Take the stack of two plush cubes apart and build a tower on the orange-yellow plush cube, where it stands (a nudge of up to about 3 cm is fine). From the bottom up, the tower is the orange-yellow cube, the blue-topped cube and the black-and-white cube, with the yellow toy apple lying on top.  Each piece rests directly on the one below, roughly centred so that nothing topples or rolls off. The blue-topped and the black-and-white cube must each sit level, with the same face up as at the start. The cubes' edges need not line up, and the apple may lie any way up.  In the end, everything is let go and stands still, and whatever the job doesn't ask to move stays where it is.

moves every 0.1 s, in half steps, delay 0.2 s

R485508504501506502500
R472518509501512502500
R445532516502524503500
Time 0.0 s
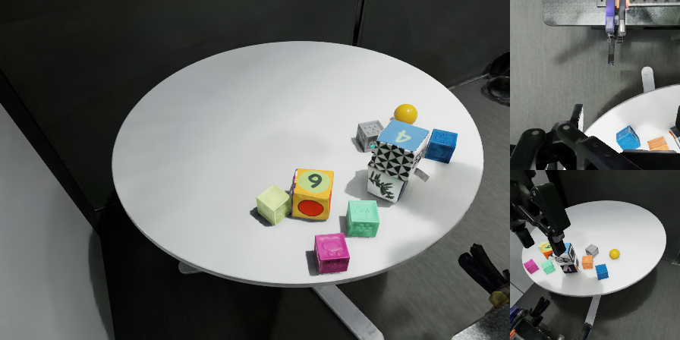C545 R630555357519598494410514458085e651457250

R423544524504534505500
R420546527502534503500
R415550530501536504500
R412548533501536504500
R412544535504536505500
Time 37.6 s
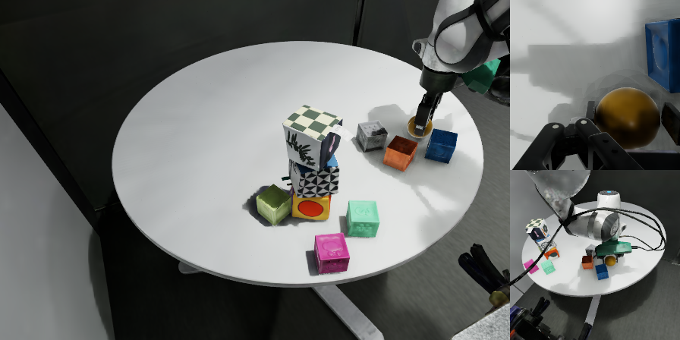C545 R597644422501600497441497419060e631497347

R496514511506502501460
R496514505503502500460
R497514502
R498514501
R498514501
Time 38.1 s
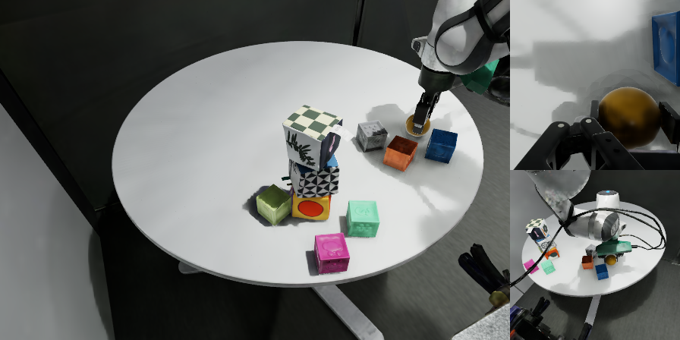C545 R596644424501600499441500419056e631497347

R498514501
R500496500498500501490
R499476498494500499490
R499446498497500500490
R496416498
R479378481
R463350460497500500490
R437342432
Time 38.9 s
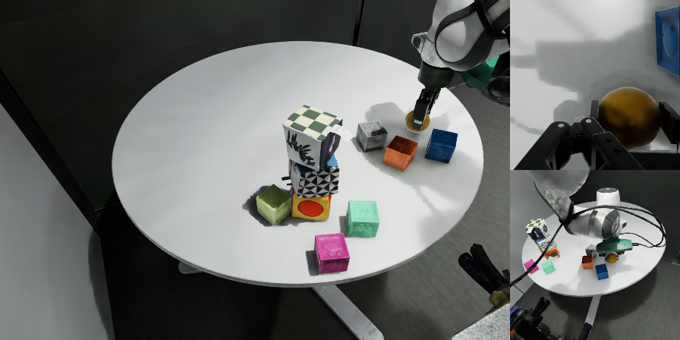C545 R596641426501600501441501419056e631496346

R454378427
R447390412494502499490
R437400402493502500490
R424398394493502500490
R414390387493502500490
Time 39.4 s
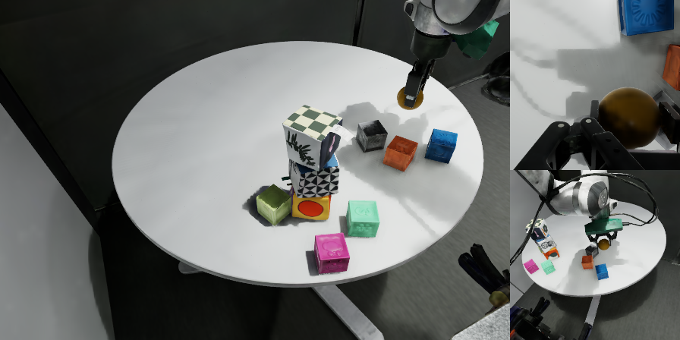C545 R584621422500600503442502419056e629483337

R442410408493502498490
R444410407495500496490
R444408407495502496490
R428402399493502498490
R417392392493502498490
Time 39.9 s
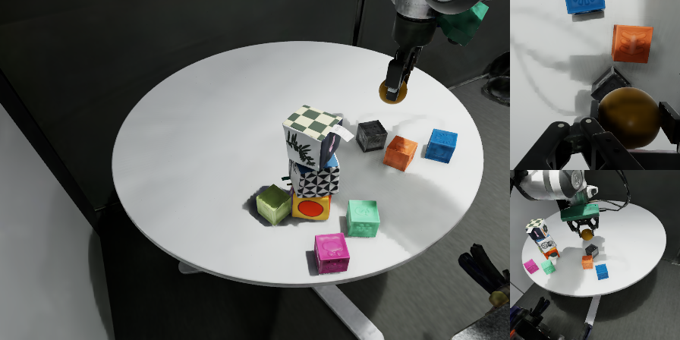C545 R568607410499600503442502419056e624474328

R413388390493500498490
R415390389
R418394389
R427414398
R435432409
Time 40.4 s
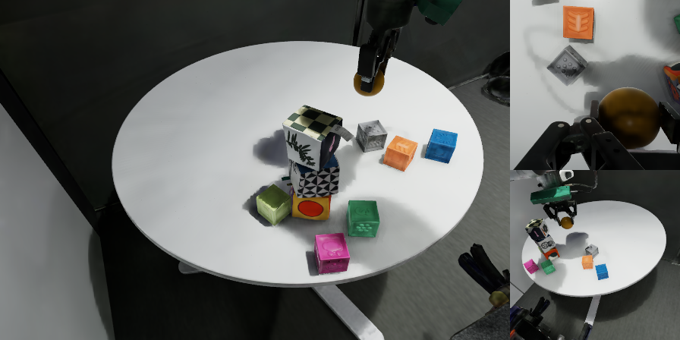C545 R551593397498600502442501419056e621468318

R439444418
R462460439495502496490
R460470440495502496490
R456474438495502496490
R451478434495502496490
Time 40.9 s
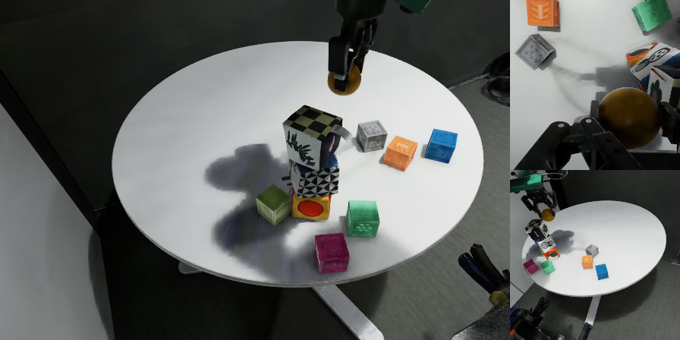C545 R534582383498600503442501419056e618465311

R457478442495500496490
R463484450495500496490
R472490459495500496490
R477494465495500496490
R479496468494500495490
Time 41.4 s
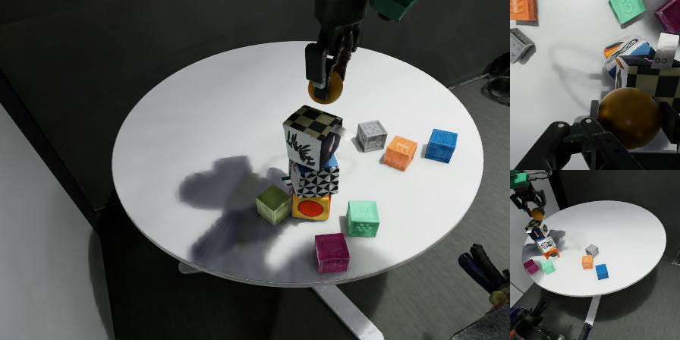C545 R525580375498600503441501419056e615465309

R484496472494500495490
R488496477496498495490
R492498479496498495490
R493500480496498495490
R493504480496498495490
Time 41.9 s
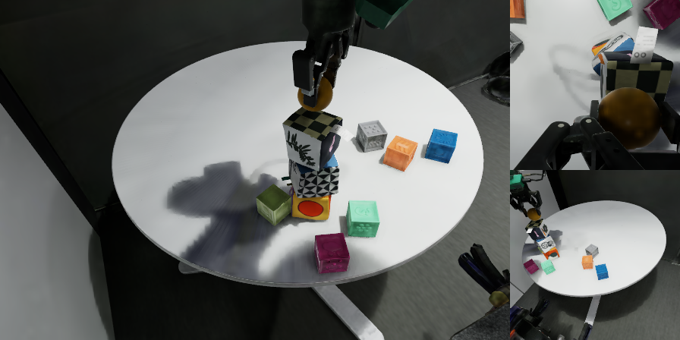C545 R520581371497600502441500420056e613465309

R494504482
R495502484
R498496487
R500492490
R501490492
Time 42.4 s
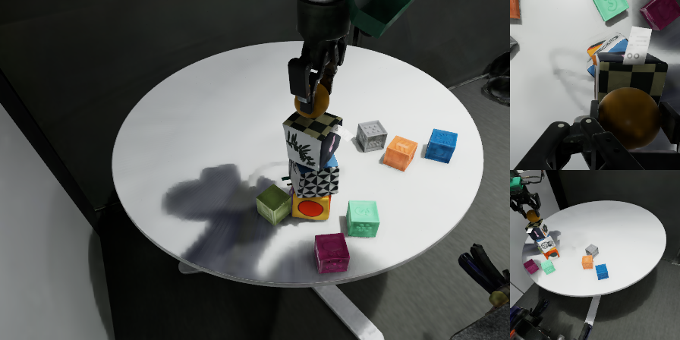C545 R519583369498600501441500419056e612466310

R501490492
R503492490
R503492490
R505494494
R505496496
R506498501
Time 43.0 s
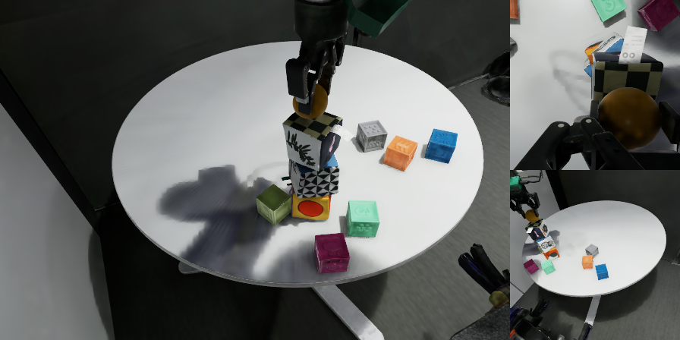C545 R518583368499600501441500419056e612466310

R506498501
R504500502
hold
hold
hold
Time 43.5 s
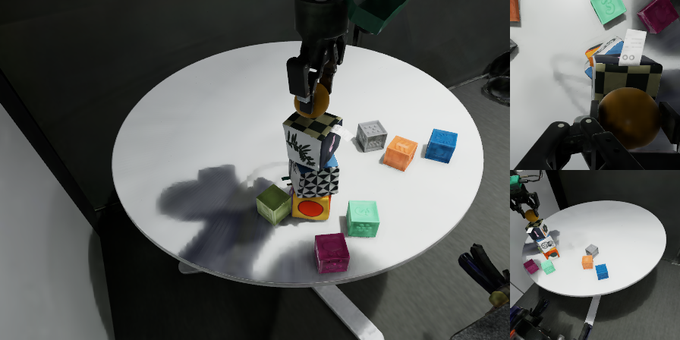C545 R519582368500600500441500419056e612466310

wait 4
R500512500
R498524501
R497530500
R496534501
R494526502
R492518503
R491510504
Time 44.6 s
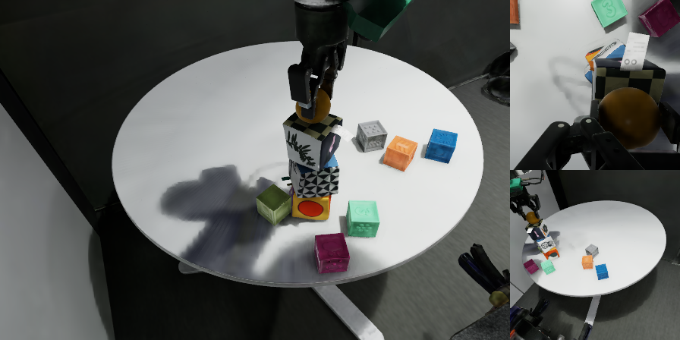C545 R520585368501600499442500419056e612467311

R489508506
R489508506504502505529
R489508506504502505529
R492508503502502503529
R497506502501502502522
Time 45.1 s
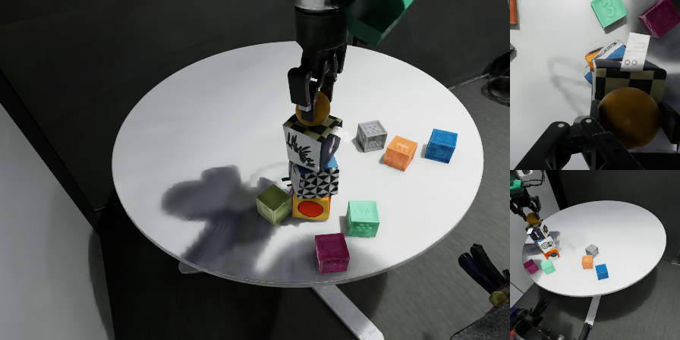C545 R519586368501600500442500419060e611468312

R500504500500502500513
hold
hold
hold
hold
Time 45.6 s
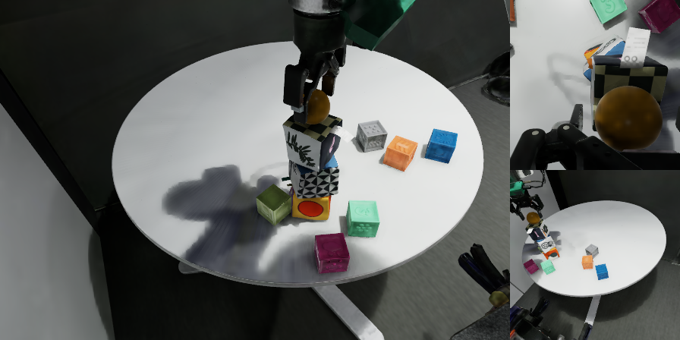C545 R518587369500600500441500419085e611468312

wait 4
R502482499
R503466498501500502500
R503440498502500503500
R504418495
R507398492
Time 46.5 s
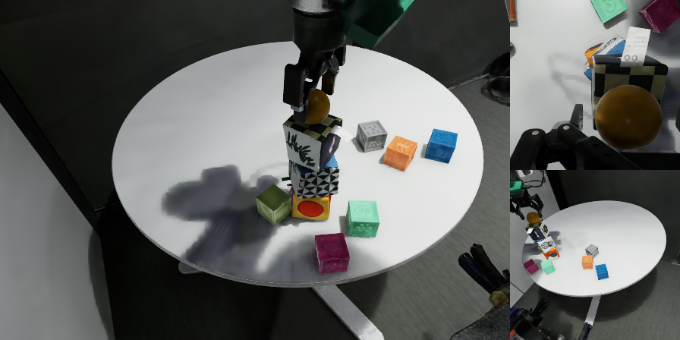C545 R518586369499600501441500419085e611468311

R513384488
R527384475495496496500
R537388465494494495500
R543418461494494495500
R546446461494494495500
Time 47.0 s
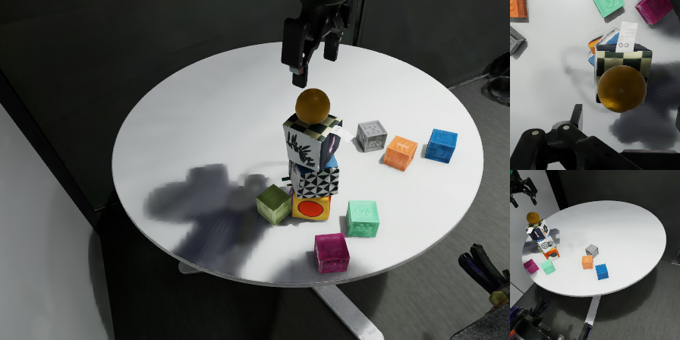C545 R518569369497600504439501421085e615463305

R545472464492494496500
R543488468492492496500
R540494470492492496500
R532494476492494496500
R529494476495494496500
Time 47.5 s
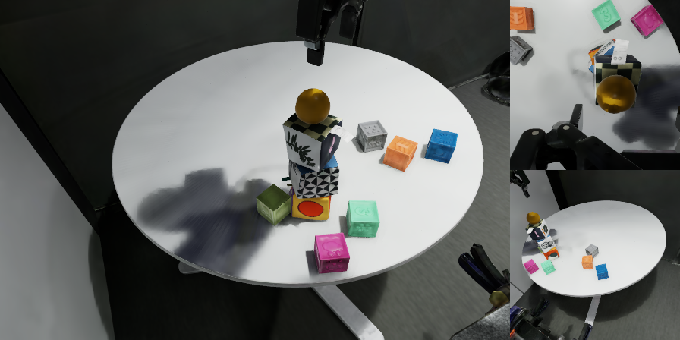C545 R523560365499600503439501421085e619459297

R528492474495494496500
R530494473495494496500
R528492474493494498500
R525494479494494499500
R521494482494494499500
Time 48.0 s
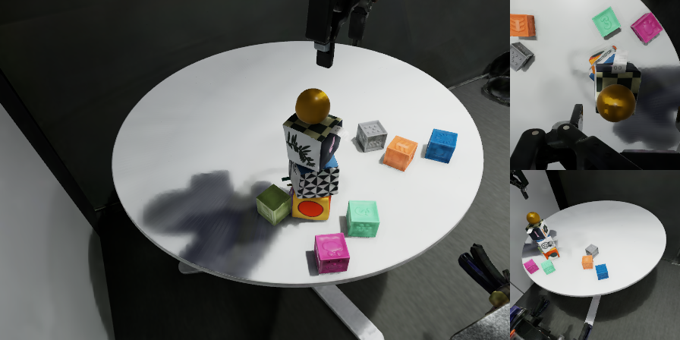C545 R526560363499600502439501421085e620458295

R516494485496494498500
R515496486496494498500
R513496488496494498500
R512496489496494498500
R510496490496494498500
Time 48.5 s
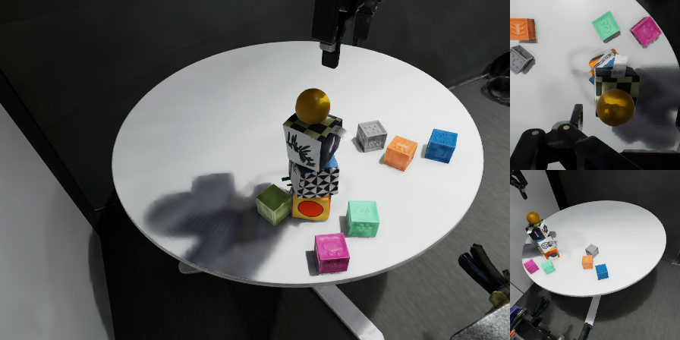C545 R527560362499600502439501421085e621457293

R508496491
R506496495
R503498498
hold
hold
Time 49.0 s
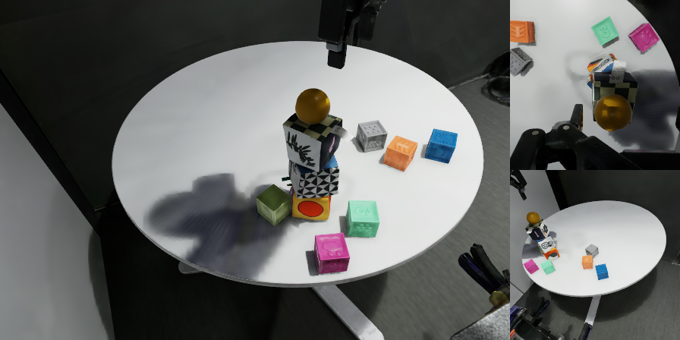C545 R529559361500600500441500419085e622457293

hold
hold
hold
hold
hold
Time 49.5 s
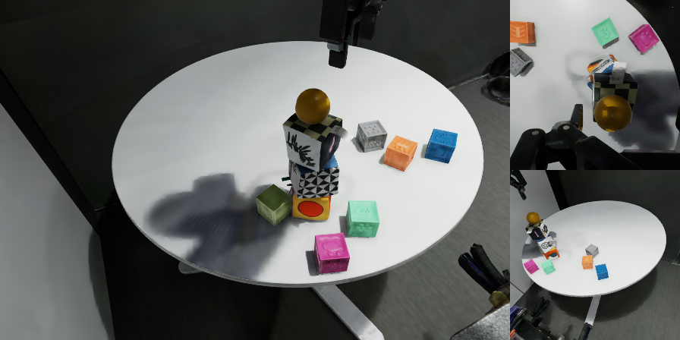C545 R529559360500600500441500419085e622457293

hold
hold
hold
hold
hold
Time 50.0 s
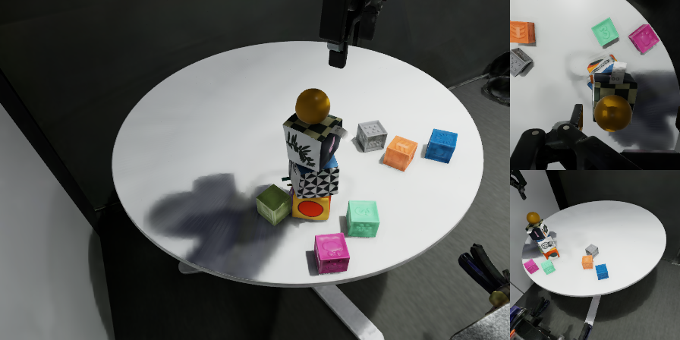C545 R529559360500600500441500419085e622457293

hold
hold
hold
hold
hold
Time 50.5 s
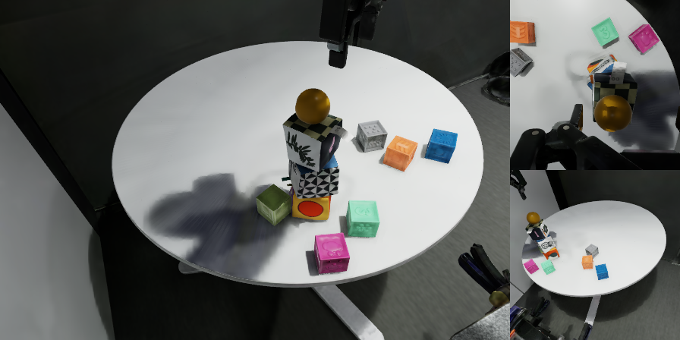C545 R529559360500600500441500419085e622457293

done
